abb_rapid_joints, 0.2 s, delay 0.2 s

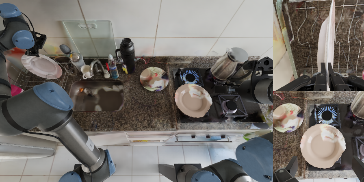R joints -73 -53 -112 -76 82 15, 370 -372 424, 50 1 -87, -1 -100 -1, 88. L joints -59 -124 -57 -78 101 125, 708 643 270, 6 26 -96, -100 7 -4, 5. Camera 114 6 915, 45 0 -89, 0 -100 0
T_ROB_R: MoveAbsJ [-73.2,-52.9,-111.5,-76.3,82.2,14.7], vmax, fine, tool0;
T_ROB_R: g_MoveTo 87.6;
T_ROB_L: MoveAbsJ [-58.5,-124.3,-56.9,-77.9,100.9,125.1], vmax, fine, tool0;
T_ROB_L: g_MoveTo 4.8;

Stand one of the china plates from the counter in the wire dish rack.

T_ROB_L: MoveAbsJ [-59.6,-128.3,-52.1,-82.0,103.2,124.0], vmax, fine, tool0;
T_ROB_L: g_MoveTo 0.0;
